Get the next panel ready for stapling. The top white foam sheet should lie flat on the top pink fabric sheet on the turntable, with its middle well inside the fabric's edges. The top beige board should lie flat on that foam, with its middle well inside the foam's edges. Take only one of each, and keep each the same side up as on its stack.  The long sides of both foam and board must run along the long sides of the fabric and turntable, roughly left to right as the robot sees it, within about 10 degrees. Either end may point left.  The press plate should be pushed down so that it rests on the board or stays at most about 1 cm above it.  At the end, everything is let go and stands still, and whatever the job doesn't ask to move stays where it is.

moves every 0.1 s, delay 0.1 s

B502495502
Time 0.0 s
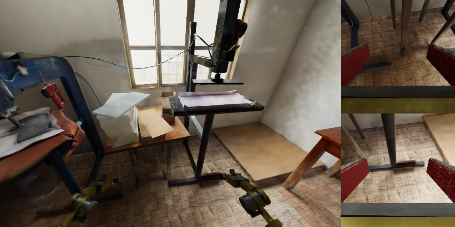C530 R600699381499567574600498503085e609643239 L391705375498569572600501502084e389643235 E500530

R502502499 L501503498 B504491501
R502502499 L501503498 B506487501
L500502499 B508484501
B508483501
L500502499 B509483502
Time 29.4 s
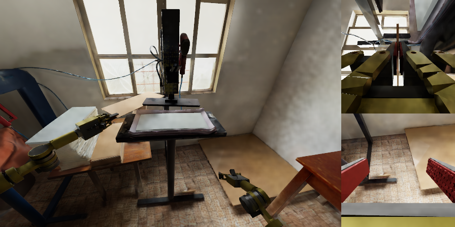C530 R604698385499567574600498502084e612643243 L420589411558501582500600499003e336601272 E500530

L522498495500523500497
L522497495500523500497
L524499494500523500497
L525498495500522499497
L530498494501523499497
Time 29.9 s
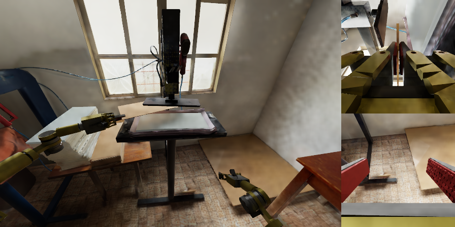C530 R604698385499567574600498502084e612643243 L433590407588501548499600499003e345596290 E500530

L533499495501523500497
L537500497500518500497
L540502498500513500497
L530504498500509500497
L522502499499505500497e543473521
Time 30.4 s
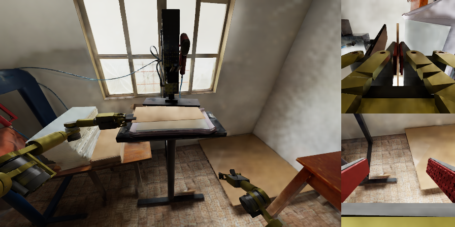C530 R604698384499567574600498502084e612643243 L451593404599501515499600500003e370580316 E500530

L512500500
L504497501
hold
hold
hold
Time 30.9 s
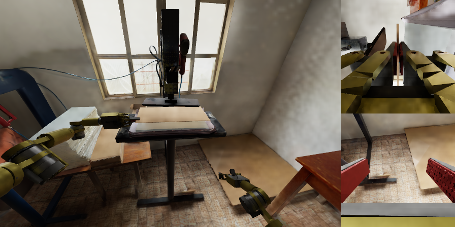C530 R604698385499567574600498502084e612644243 L455594404599502513498600499003e380574321 E500530

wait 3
L497504500500500502497
L495510501500501505497
L496511501499501509514
Re499495499 L499513500499500512506
Re499491499 L500508500499500515515
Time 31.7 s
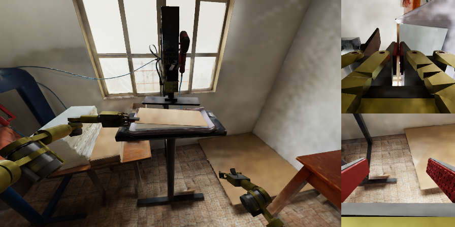C530 R602702381499567575600498503084e611648239 L452601400598512512488599498007e378575316 E500530

R500496499 L504502500497500518510e448507484
L501503501498500519515e434519482
Re501504500 L495502510501497522510e443514486
Re501513500 L491510498500498518508e457507488
R499507501e500511500 L485511494500499508500
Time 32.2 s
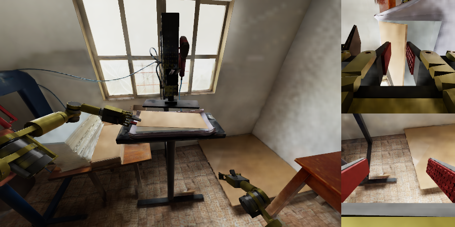C530 R601702381499567574600499503084e610646240 L451604401590542512459591495024e370568314 E500530

R500506500 L480502499500495501500
L478494500500494498500
R500498500 L475488498501491496500
R500498500 L476479499502488493500
L479485497501491495500e470520476
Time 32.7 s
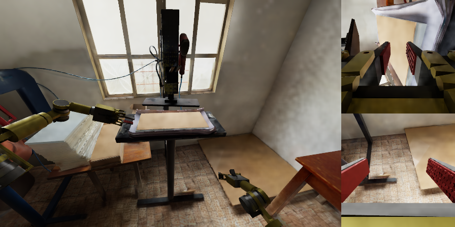C530 R604699385499567574600498502084e612643243 L443595404588540523461591491026e355569310 E500530

L484493499500494497500e483514484
L494495499501497498500
L498501500
hold
hold
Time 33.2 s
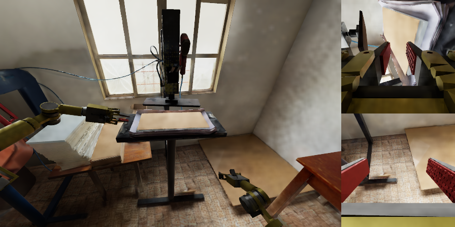C530 R604698385499567574600498502084e612643243 L439591403588536530465593489026e347573303 E500530

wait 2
L501494501499498500500
L503488503499496501500
L507475506499493503500
L509465509499491504500
L512455512500489504496
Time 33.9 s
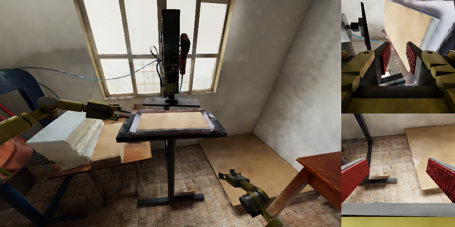C530 R604698385499567574600498502084e612643243 L441583406584539537465592483026e346568303 E500530

L515447514499486504500
L525456517499489504500
L534466521500492504500e536486526
L540481522500496502500e546507531
L545492524
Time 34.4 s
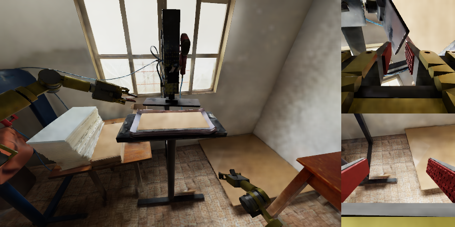C530 R604698385499567574600498502084e612643243 L453562416572546552463589474023e354554310 E500530

L539503519
L532507515
L517511508
L505513501
L501514500e504518501
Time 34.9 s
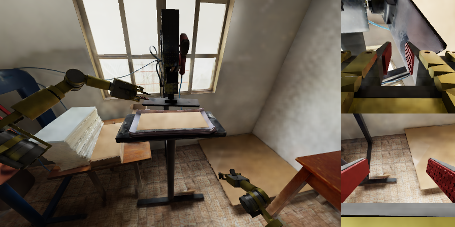C530 R604698385499567574600498502084e612643243 L468565424572545552463589473023e370557319 E500530

L500513500e505518501
L501517500
L500527500
L500532499
L500534499
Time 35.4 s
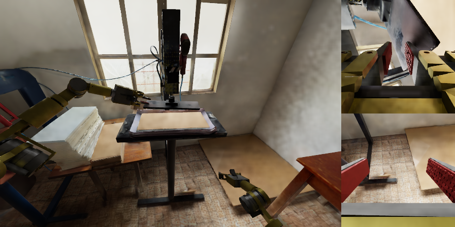C530 R604698385499567574600498502084e612643243 L468573425573544553464590474022e370566318 E500530

L500535499e502527497
L500535499e503527496
L500535499
L500535500
L500529499
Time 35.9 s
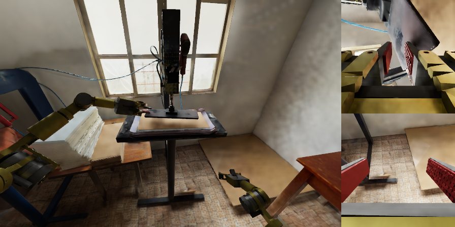C530 R604698385499567574600498502084e612643243 L468590425572544553464590474021e370578316 E500530

L500524499
L500518499
L500514499
L499508500
L499504500
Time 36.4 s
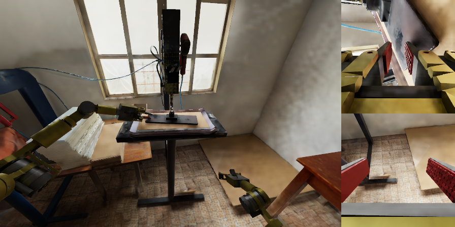C530 R604698385499567574600498502084e612643243 L468599425572544553464590474021e370584314 E500530

L500502500
L500502500
L500502500
L500502499
L499502499
L500502500
L501502500
L500502500
L499502500
hold
L500502500
L500494499
L500486500
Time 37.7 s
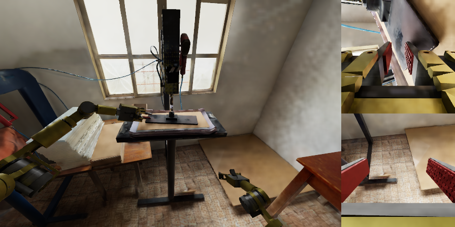C530 R604698385499567574600498502084e612643243 L468600424572545552464589474021e369584314 E500530

L488481492501500499500
L476476483
L464479476502500497500
L457480471503500496500
L458485473502499497500
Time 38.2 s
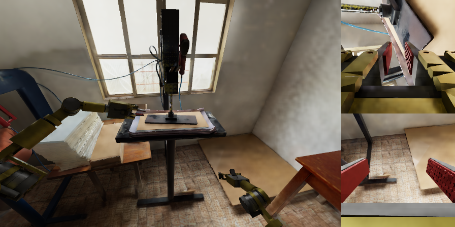C530 R604698385499567574600498502084e612643243 L457588415574541553467591477021e359583309 E500530

L462485476502499497500
L472490482502500498500
L482494489501500499500
L492498495
L498501499
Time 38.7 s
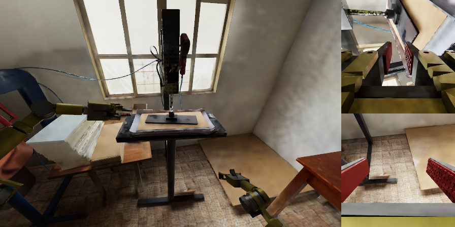C530 R604698385499567574600498502084e612643243 L442582406575536555471593479021e346586298 E500530

hold
hold
hold
hold
hold
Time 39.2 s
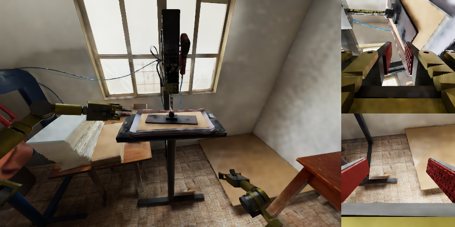C530 R604698385499567574600498502084e612643243 L442582405575536555471593479021e346586297 E500530

hold
hold
hold
hold
hold
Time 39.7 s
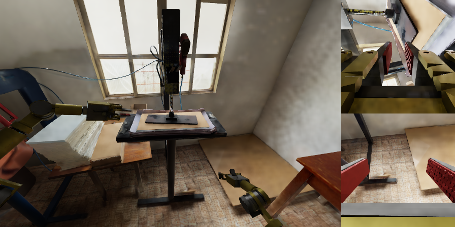C530 R604698385499567574600498502084e612643243 L442582405575536555471593479021e346586297 E500530

hold
hold
hold
hold
hold
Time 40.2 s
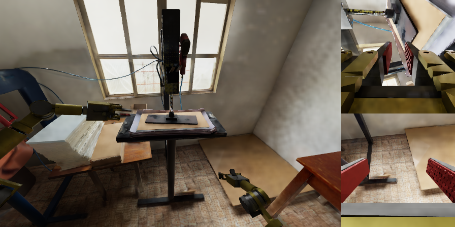C530 R604698385499567574600498502084e612643243 L442582405575536555471593479021e346586297 E500530

done
